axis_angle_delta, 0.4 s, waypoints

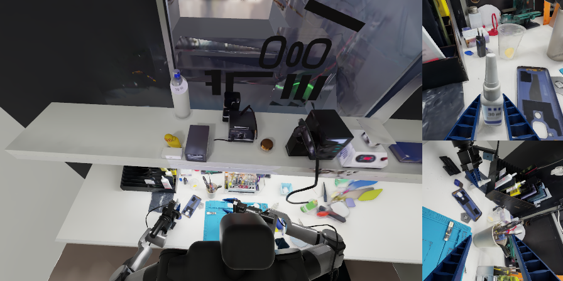R 338 -13 226, 43 80 -42, 66 4 75, 60. L 405 301 64, 85 -29 -43, -34 -94 -4, 28. Camera -42 78 1303, 64 -1 -77, -1 -100 1

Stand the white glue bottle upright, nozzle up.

right position: 0.0 0.0 0.0; gripper: 6.0
left position: -0.5 -0.1 -0.2; rotation: -0.50 -0.82 0.28 16.3; gripper: 1.8
